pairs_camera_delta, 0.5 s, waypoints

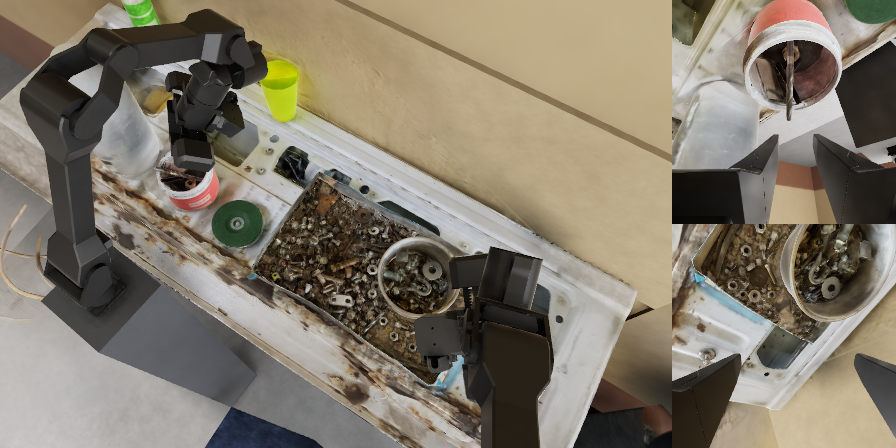R 201 135 728, 15 3 99, -12 -99 5, 86. L -284 -139 892, -55 48 69, 23 87 -43, 25. Camera 914, 0 -41 -91

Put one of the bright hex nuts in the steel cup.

R: position x=-30 y=+32 z=+30 rotation rx=-10.3 ry=-5.0 rz=-30.8 | L: position x=+0 y=+0 z=+0 rotation rx=-0.1 ry=-0.1 rz=+0.0 grip=+1
